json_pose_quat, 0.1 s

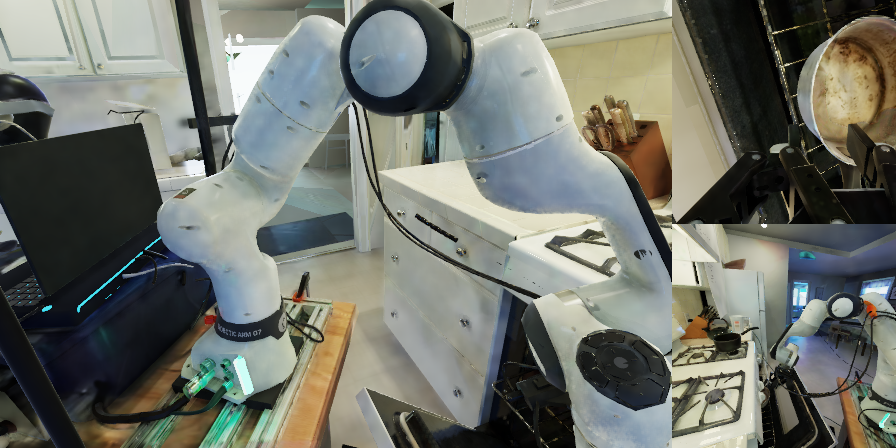R 594 -44 -214, 32 31 -90, 89 24 40, 36. Camera 294 -442 350, -25 89 -38, 97 25 -6
{"arm": {"position": [0.594, -0.044, -0.214], "rotation": [0.039, 0.576, 0.785, 0.224], "gripper": 0.036}}

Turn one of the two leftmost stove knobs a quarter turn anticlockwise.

{"arm": {"position": [0.573, -0.034, -0.179], "rotation": [-0.005, 0.628, 0.719, 0.299], "gripper": 0.035}}
